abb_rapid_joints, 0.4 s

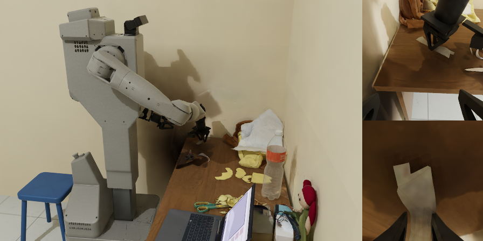R joints -61 -11 99 82 72 48 45, 476 194 40, 14 17 -97, -76 65 1, 27. L joints -57 4 2 -131 6 4 0, 276 241 115, 93 -1 -36, -1 -100 2, 89. Camera 547 -1752 881, -10 93 -34, 99 11 0
T_ROB_R: MoveAbsJ [-60.8,-10.5,98.9,82.4,71.9,48.3,44.6], vmax, fine, tool0;
T_ROB_R: g_MoveTo 26.5;
T_ROB_L: MoveAbsJ [-57.3,4.4,2.5,-130.6,5.8,4.5,-0.1], vmax, fine, tool0;
T_ROB_L: g_MoveTo 88.8;

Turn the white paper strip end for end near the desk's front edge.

T_ROB_R: MoveAbsJ [-66.5,-9.9,105.7,83.2,89.8,52.5,21.3], vmax, fine, tool0;
T_ROB_R: g_MoveTo 0.0;
